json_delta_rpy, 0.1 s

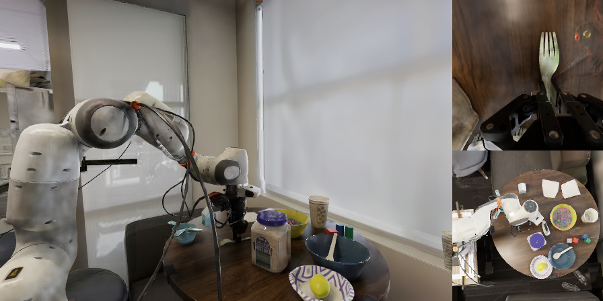R 550 152 15, 0 0 -100, 3 100 0, 15. Camera 162 -565 409, 44 90 -7, 90 -44 -2

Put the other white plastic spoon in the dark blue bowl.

{"arm": {"position": {"x": 0.3, "y": -0.1, "z": 1.3}, "rotation": {"roll": 0.0, "pitch": 0.2, "yaw": 0.0}, "grip": 0.00}}
